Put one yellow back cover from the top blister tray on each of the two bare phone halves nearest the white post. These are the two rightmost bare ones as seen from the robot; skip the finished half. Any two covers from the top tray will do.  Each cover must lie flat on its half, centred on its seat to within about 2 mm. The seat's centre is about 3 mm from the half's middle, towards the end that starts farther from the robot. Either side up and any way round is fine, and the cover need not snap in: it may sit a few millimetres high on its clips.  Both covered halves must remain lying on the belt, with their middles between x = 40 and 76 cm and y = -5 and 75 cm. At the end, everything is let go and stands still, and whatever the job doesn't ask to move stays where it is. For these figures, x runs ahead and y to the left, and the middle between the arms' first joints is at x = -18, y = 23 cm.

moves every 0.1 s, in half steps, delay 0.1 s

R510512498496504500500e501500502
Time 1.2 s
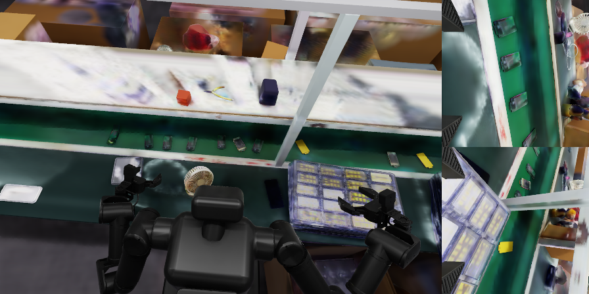C558 R646756351467557575592500540108e611750246 L425793396526558577594501467108e415776267

R536544492485516500500e502502506
R566582481472530501500e506504510
R587608469463540500500e509504516
R595614452458546498500e510506520
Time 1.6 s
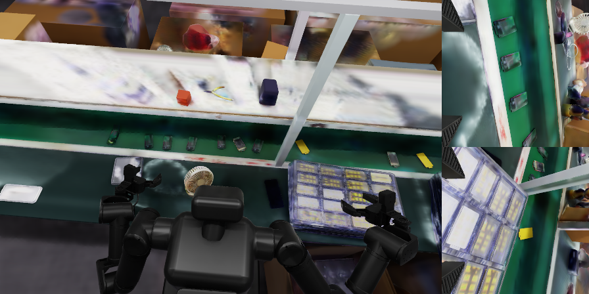C558 R659771347482571568598505520108e612750248 L425793396526558577594501467108e415776267

R594606440459548495500e510506520
R582586436465544493500e509504518
R563564442472534494500e508504514
R537536463483520496500e506502510
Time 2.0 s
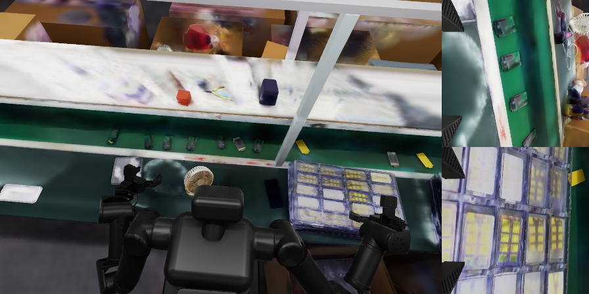C558 R677790333505587549599501487108e613751251 L425793396526558577594501467108e415776267

R513514488493508499500e502500506
hold
hold
hold
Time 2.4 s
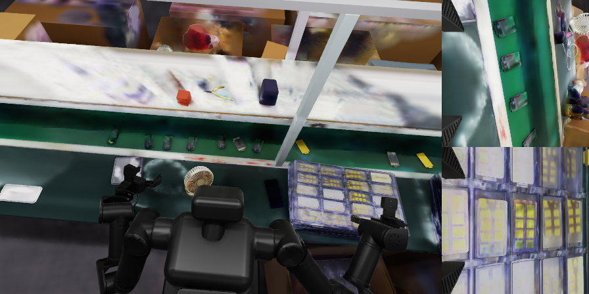C558 R679791332507588546599500484108e614752252 L425793396526558577594501467108e415776267

hold
R503508501500498500491
R503516501500494500491
R502518499500496500492
R499518498
R497514499
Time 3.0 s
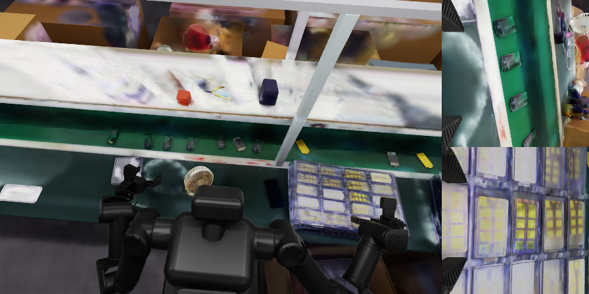C558 R679794332507588546599500486100e613752252 L425793396526558577594501467108e415776267

R497512499
R499508498
R498508496
R499504498
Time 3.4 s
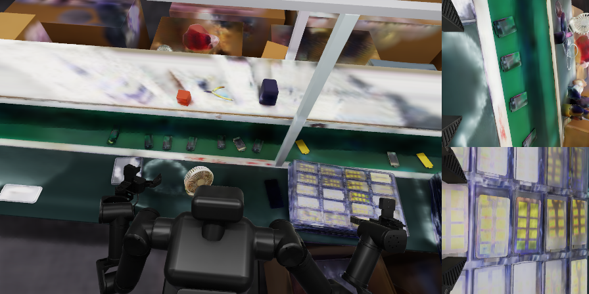C558 R679795332507588547599500486099e613753252 L425793396526558577594501467108e415776267

R497504499
R497504499500500500484
R499504498500500500484
R497504499500500500486
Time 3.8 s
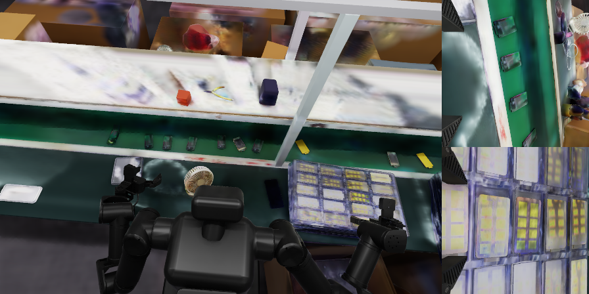C558 R679794332507588547599499487093e613753252 L425793396526558577594501467108e415776267

R498506496498500501490
R498506496499500503490
R498506496499500503491
R498494496
R498482494
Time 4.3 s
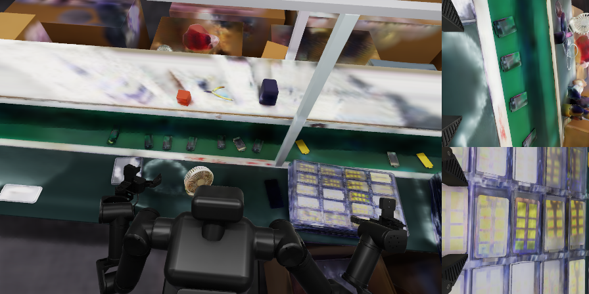C558 R679794332506588547599500487093e613753252 L425793396526558577594501467108e415776267

R498472496
R501466502
R501466502
R501478502
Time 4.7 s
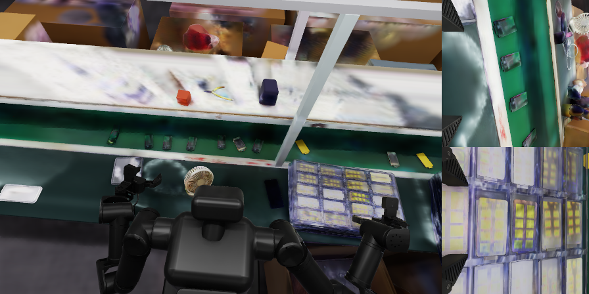C558 R679789331506588547599501486093e615750252 L425793396526558577594501467108e415776267

R501488502
R501494502
R501496502
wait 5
R494498507e500502500
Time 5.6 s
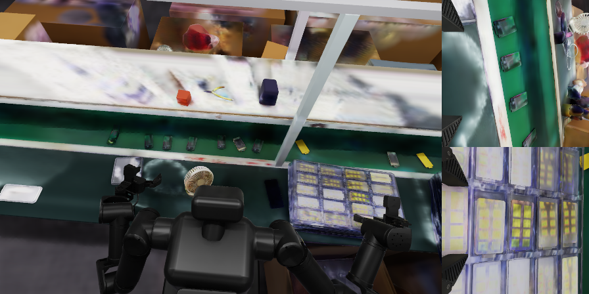C558 R679788331506588547599500486093e615750252 L425793396526558577594501467108e415776267

R478500526504490500490e498504501
R452502552510480504490e495508504
R426500574516472507490e494514507
R403494594521464509490e493518509
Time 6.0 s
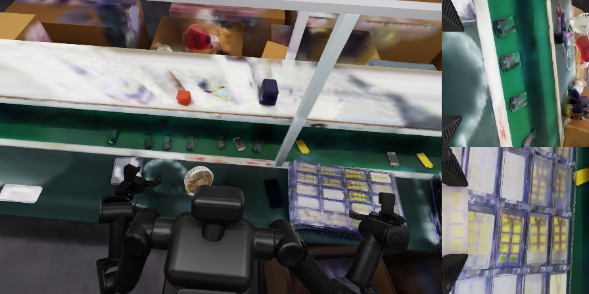C558 R670788341497585553600504499093e615751252 L425793396526558577594501467108e415776267

R378484609526458511490e491520510
R353470615533454512490e489522511
R330452613540450514490e487524512
R312430606544450517490e486526514
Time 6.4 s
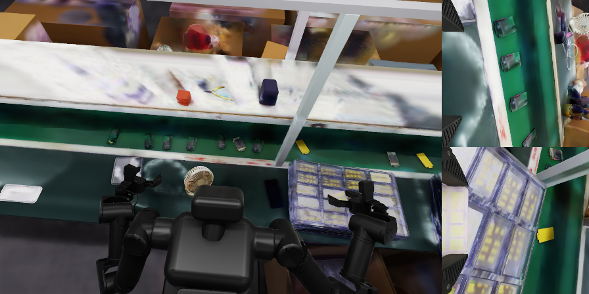C558 R640781365470569566594508534093e613754255 L425793396526558577594501467108e415776267

R299406594547450520490e488526518
R292382573551450524490e487526521
R295362548555454529490e484528519
R306346522555458534490e484526519
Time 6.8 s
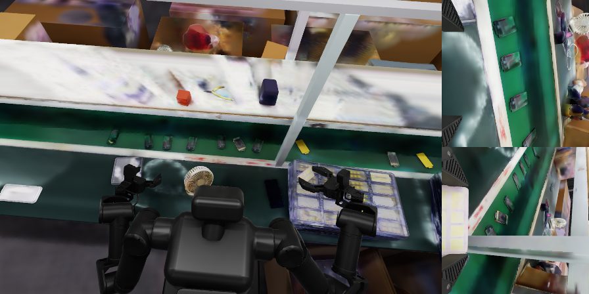C558 R598756380436535569574504567093e611759258 L425793396526558577594501467108e415776267

R323336495552460537490e487524521
R348330472550464538490e488524522
R375334454545468540490e488522522
R404344445540472540490e488520522
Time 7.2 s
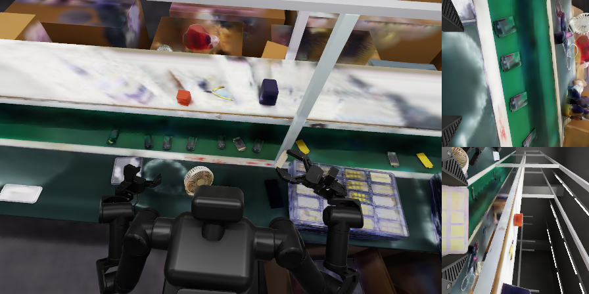C558 R565721375416490553553494584093e608764262 L425793396526558577594501467108e415776267

R430360440534476536490e489518522
R451380440527478534490e491514519
R470404448520482528490e493512514
R483432464513488521490e494510511
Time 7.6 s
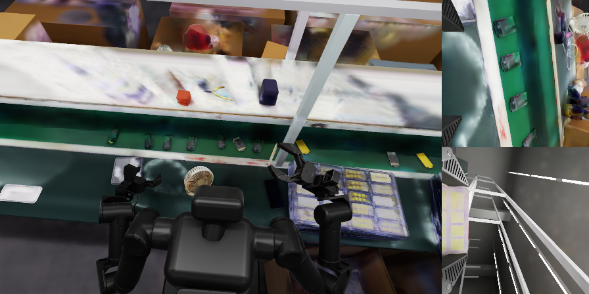C558 R554695363415460534542488590093e607766265 L425793396526558577594501467108e415776267

R491460478509494511490e494506507
R496484491504498505490e496504502
hold
hold
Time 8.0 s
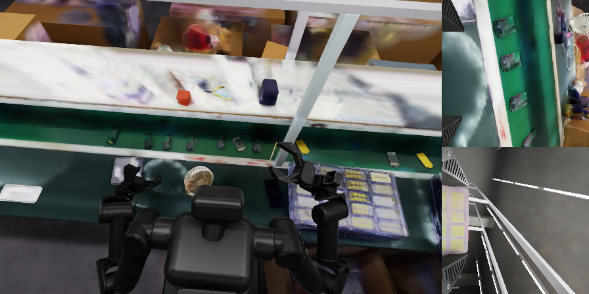C558 R553690360416455530540486591093e606767266 L425793396526558577594501467108e415777268

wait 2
L505496502e501500502
L522488511505504496500e500504506
L549470523511508491500e503508514
L568458533516510487500e505512522
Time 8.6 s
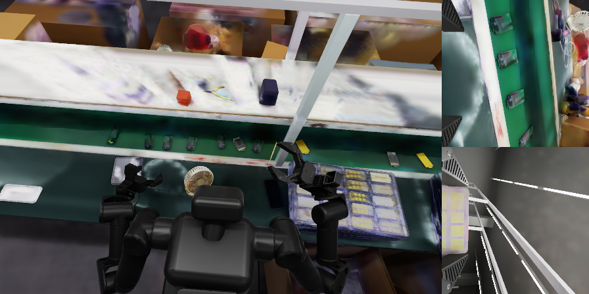C558 R553690360416455530540487591093e606767266 L429790398530555578594499465108e415777269

L588440540519514483500e506514530
L606422541523516477500e505516539
L621400541528518473500e507518543
L628384534528520469500e507518549
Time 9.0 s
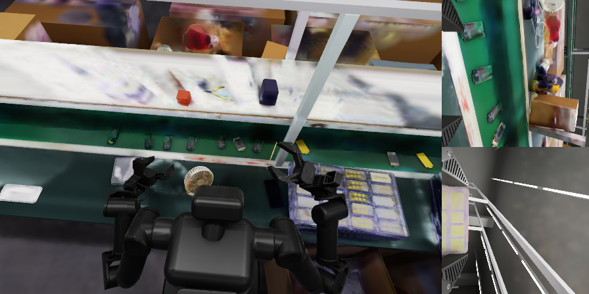C558 R553690360416455530540487591093e606767266 L450774406546535582588492454108e417780276

L635366524531522466500e509518554
L635350512532522461500e512518560
L632338495527524456500e511516565
L622330480524526453500e511512569
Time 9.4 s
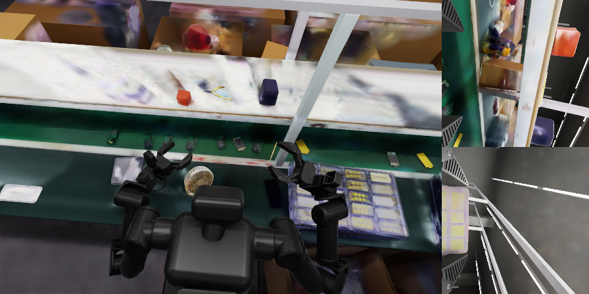C558 R553690360416455530540487591093e606767266 L478744408564502577575479438108e419784287

L609324466523526450500e512510571
L593328453515528448500e514506572
L582338442509532449500e513502575
L569348441503532449500e514498576
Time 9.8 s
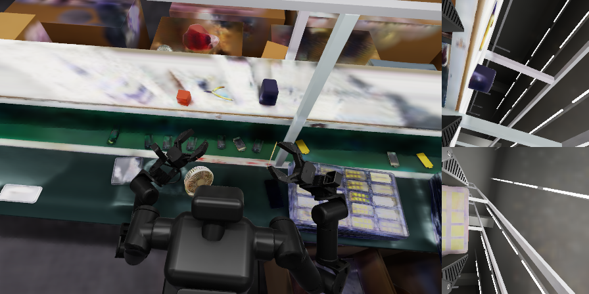C558 R553690360416455530540487591093e606767266 L497708399572467561550462422108e422785302

L560366441494534453500e514494576
L554384441487538458500e514490576
L553402444480540463500e513486575
L555424449475540471500e513482573
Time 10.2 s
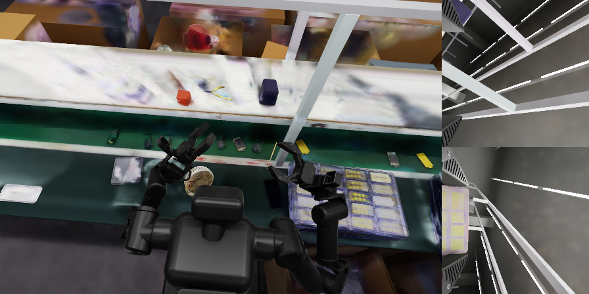C558 R553690360416455530540487591093e606767266 L508683387572449547512443419108e425783316

L561444453470542480500e514480570
L567462457467542488500e512476566
L573482457465542495500e511474563
L579502456464542502500e508472557
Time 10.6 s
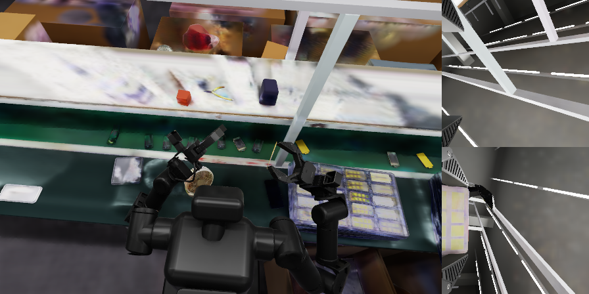C558 R553690360416455530540487591093e606767266 L521675379579451537482424437108e427779330

L584518457465540510500e509472554
L583530455467536516500e508472551
L578540453469534519500e508472544
L573548451471532523500e506472541
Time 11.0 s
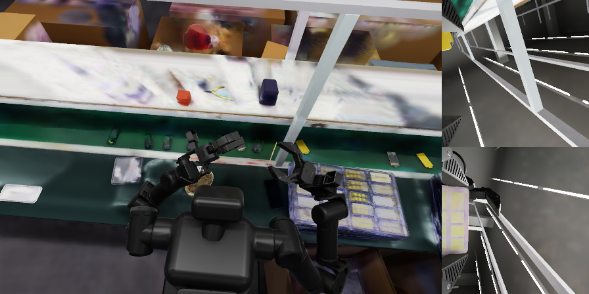C558 R553690360416455530540487591093e606767266 L538681370591467524477409465108e429774339

L563552454475526523500e504474535
L553552456479522524500e503476529
L544550460483520522500e504480524
L534540467488514518500e501484519
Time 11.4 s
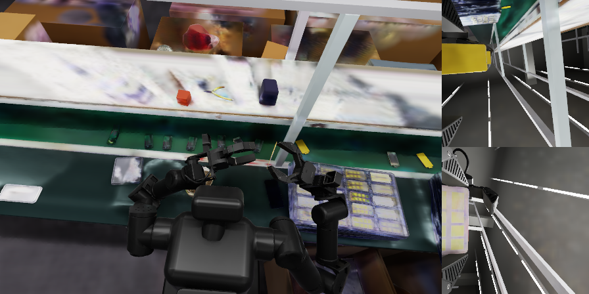C558 R553690360416455530540487591093e606767266 L549691360598486511488402484108e430769345

L524532479490510513500e501488513
L514520486494506507500e499494507
L504510498e499498503
L500504500
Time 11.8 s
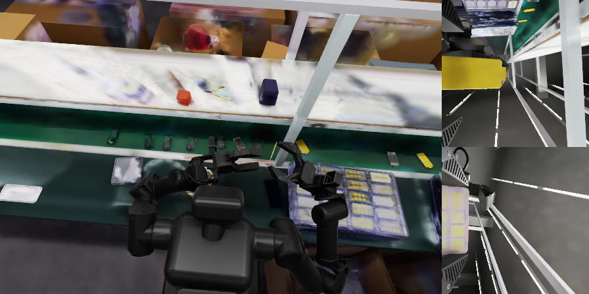C558 R553690360416455530540487591093e606767266 L552696357599492507493401490108e430768348

hold
hold
hold
L503500497500500500467
L508498494500500500467
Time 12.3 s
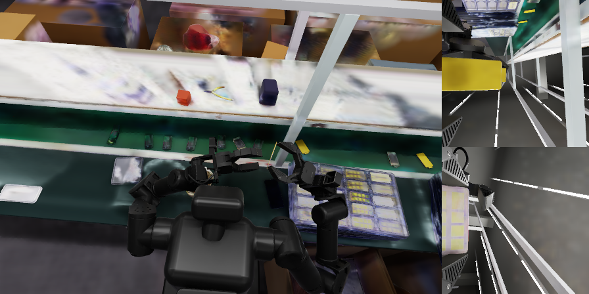C558 R553690360416455530540487591093e606767266 L552696357599493507493401489104e430768348

L512498493502500499472
L507498495502500499460
L504498498500502500464
L502498499500500500472
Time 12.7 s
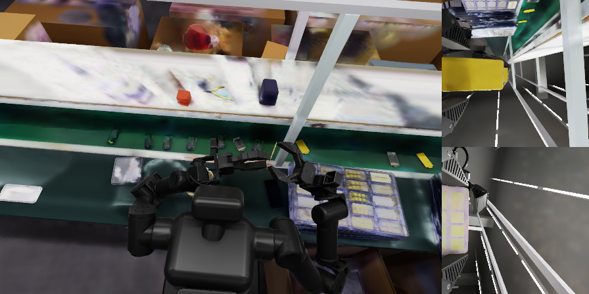C558 R553690360416455530540487591093e606767266 L554696356599493507493401489055e431768348

L501498502500500500487
L501500502500500500493
L501500502500500500493
L500500500500500500493
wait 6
R500502500500500500515
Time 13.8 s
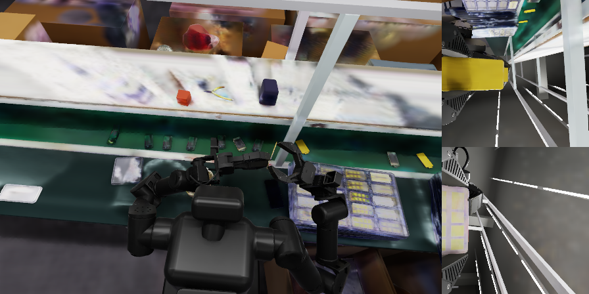C558 R553690360416455530540487591093e606767266 L554696356599493507493401489049e432768348

R500502500500500500515
R500500500500500500513
R501500502500500500507
hold
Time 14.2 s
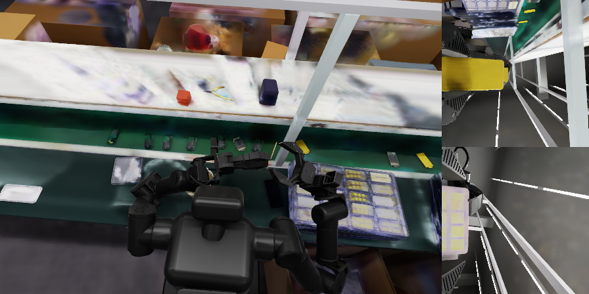C558 R553690360416455530540487591108e606767266 L554696356599493507493401489049e432768348

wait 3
R504500498
R506500498
R509500496
R509500496
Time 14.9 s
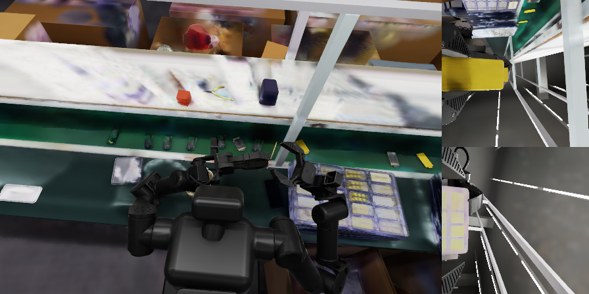C558 R554690360416455530540486591108e606767266 L554696356599493507493401489049e432768348

R509500496
R509500496
R510502498
R508502499
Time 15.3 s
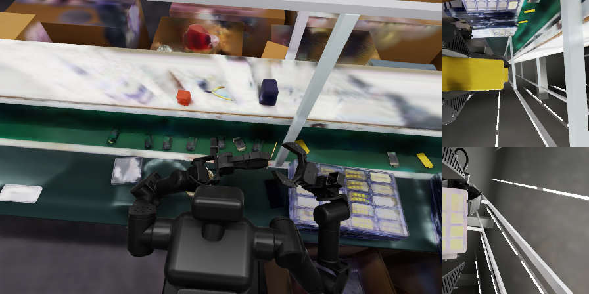C558 R555690359416455530540486591108e606767265 L554696356599493507493401489049e432768348

R506500500
hold
hold
hold
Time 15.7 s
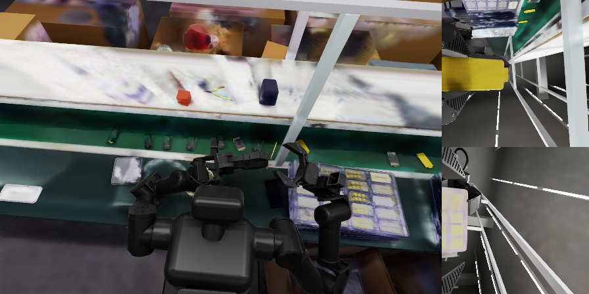C558 R556690359416455530540486591108e606767265 L554696356599493507493401489049e432768348

hold
R502504504e497502499
R504516516497504497500e500502504
R510530535494508492500e501504513
R519544553492510486500e507504523
R526558569489510483500e511502532
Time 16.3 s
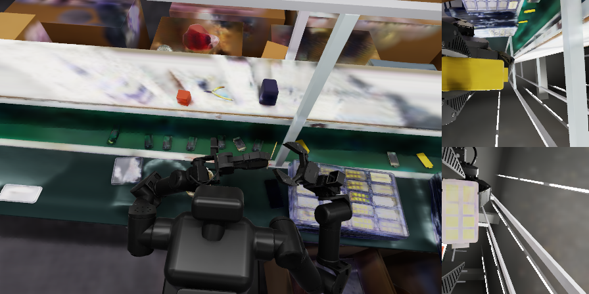C558 R558696366415461536543488589108e607767268 L554696356599493507493401489049e432768348

R534572583485514480500e513500538
R545586594481516480500e514500540
R557596602477518477500e516498545
R571606609474522474500e519494551
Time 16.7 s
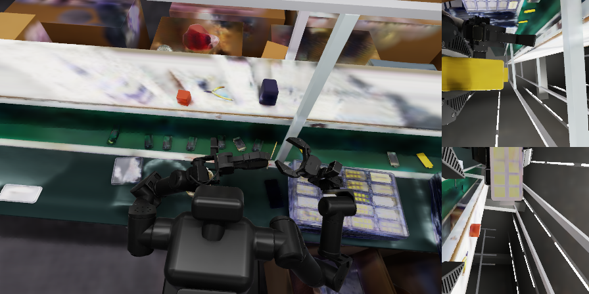C558 R568715385416481550552492585108e609767275 L554696356599493507493401489049e432768348

R586614609470524474500e519492553
R600622606466526475500e518490555
R615624600463528474500e519486557
R630624589461530475500e522482558
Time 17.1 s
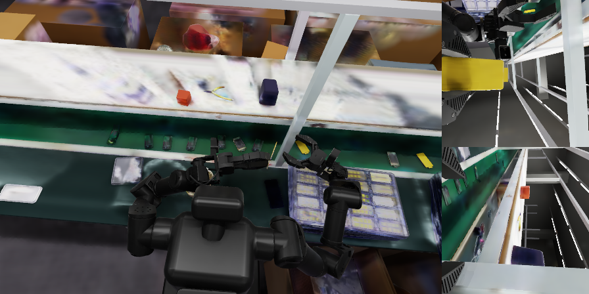C558 R589742407427512567567501574108e613765286 L554696356599493507493401489049e432768348

R643620575460532477500e521478556
R653616556459534478500e520474554
R660608538457536479500e519472553
R663596517457538481500e518470549
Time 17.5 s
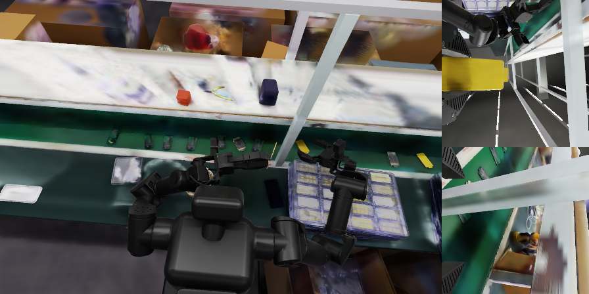C558 R621768418450546573584508553108e617760296 L554696356599493507493401489049e432768348

R663582498461540484500e518468544
R658570480462540486500e517468541
R652558465464540487500e515466537
R641542455467538488500e514468533
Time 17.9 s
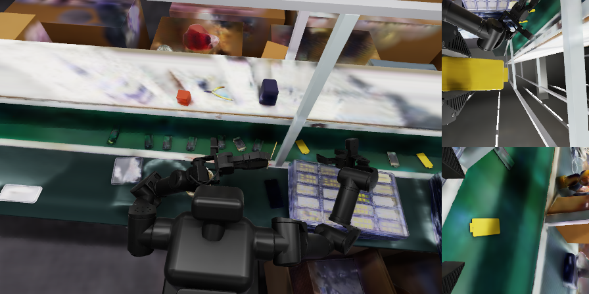C558 R655785414478571567597509523108e620754304 L554696356599493507493401489049e432768348

R628530443469538489500e514468529
R612518441475536491500e512470523
R597512441477530492500e510474520
R579506446480526493500e508476518
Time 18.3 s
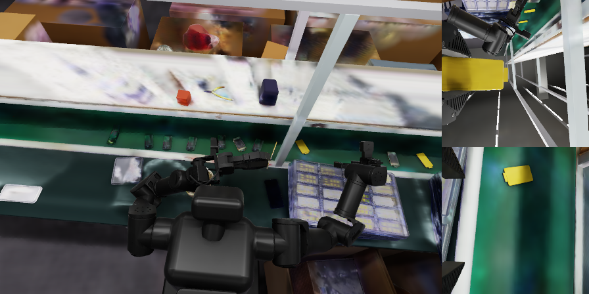C558 R679791401499584554600504496108e622749309 L554696356599493507493401489049e432768348

R562500455484522493500e508480514
R543498467490516496500e506486508
R527498480495508498500e503492503
R510498492e501496502
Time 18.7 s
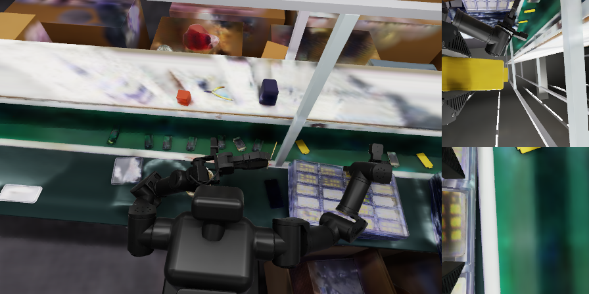C558 R688792394507588546599501484108e623746312 L554696356599493507493401489049e432768348

R504496498
R503496501
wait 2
L509508501501502502490e502496504
L529534503500504511490e507490512
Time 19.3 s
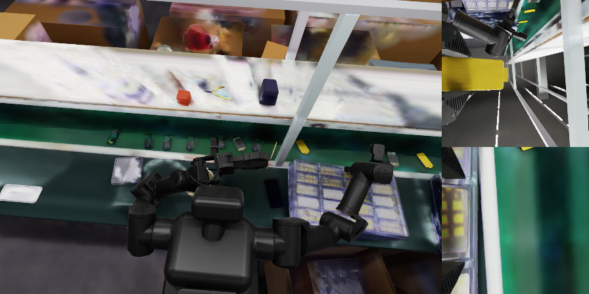C558 R689791394507588546599500484108e624745312 L554696356600493506493401489049e432767349

L556572505502508525490e513478525
L578610507504510535490e517466536
L586644514506512545490e519456542
L582676520506512556490e521448545
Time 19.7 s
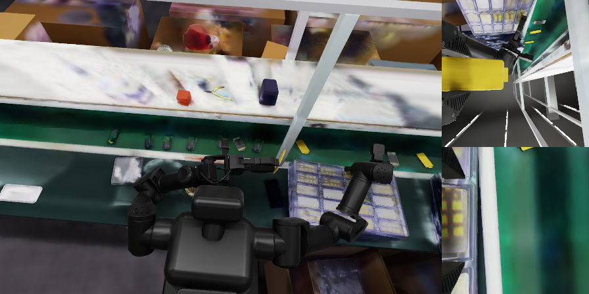C558 R689791394507588546599500484108e624745312 L566712357599511501511402487049e434762353

L565696536509508559490e522440547
L540712550513506562490e518434544
L510718572512502566490e519432542
L479704591514500566490e520430537
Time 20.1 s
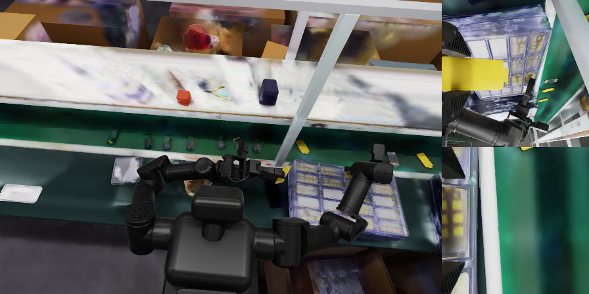C558 R689791394507588546599500484108e624745312 L577758367583556498555419478049e438749363

L453680606516496560490e515434531
L434650614516492554490e511440526
L428616603514492544490e508448518
L437578584511492532490e505460513
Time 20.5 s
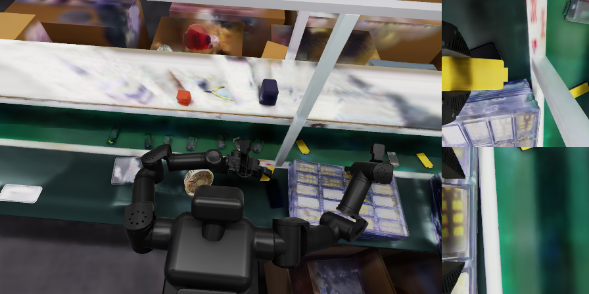C558 R689791394507588546599500484108e624745312 L566789387556583508581448473049e441738368

L457544554506496519490e503476507
L483518522501498508490e503490503
L496506506
hold
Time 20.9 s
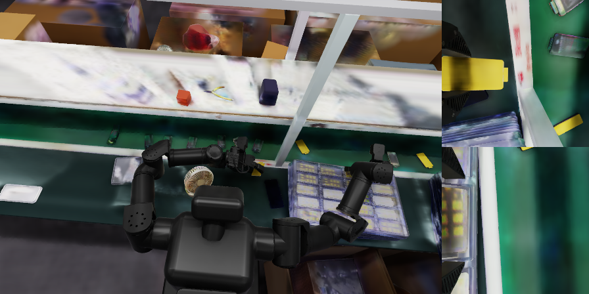C558 R689791394507588546599500484108e624745312 L561794394549587511586455474049e441734370

hold
hold
L479518533506496508490e498498501
L423554607514482524490e496496502
L351584685525468544490e492492501
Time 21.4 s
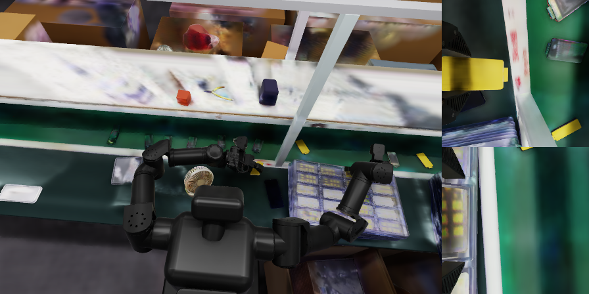C558 R689791394507588546599500484108e624745312 L555799403541589517590463476049e441733370

L294588719531460554490e490492502
L288564693528460551490e490492502
L343536623517472536490e494494500
L432512550506490515490e498498501
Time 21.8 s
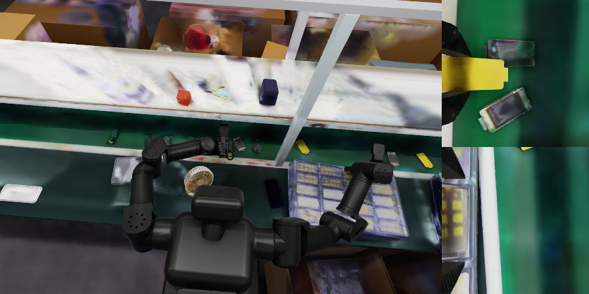C558 R689791394507588546599500484108e624745312 L517812440502592540600499497049e440732370

L485502511
hold
hold
hold
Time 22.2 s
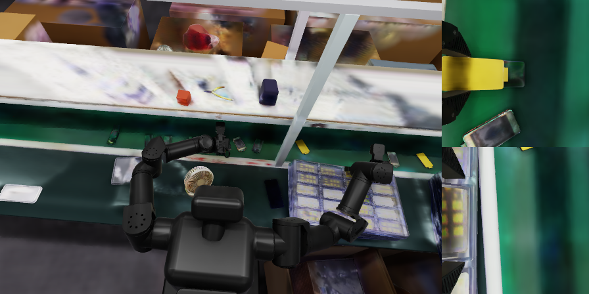C558 R689791394507588546599500484108e624745312 L515812441501592540600500497049e441732370

L501504517502498499490e511504500
L502512551508496499490e532508500
L504520572513496499490e549512499
L498518557510498502490e544510497
L493512525e521506498
